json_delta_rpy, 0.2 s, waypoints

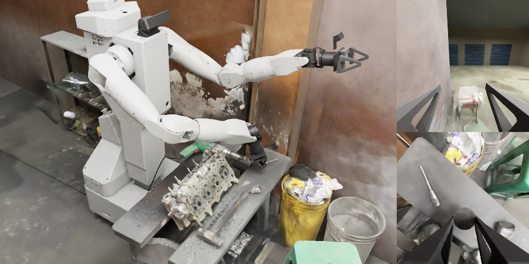R 655 155 72, 27 19 -94, 65 -76 3, 40. L 995 178 716, 98 -5 21, -5 -100 0, 89. Camera 1230 -1278 1305, -46 68 -56, 83 56 0

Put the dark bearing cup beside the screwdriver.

{"right": {"position": {"x": 6.0, "y": 1.0, "z": -12.0}, "rotation": {"roll": -0.4, "pitch": 0.4, "yaw": -0.7}, "grip": 0.00}, "left": {"position": {"x": 0.0, "y": 0.0, "z": -0.1}}}
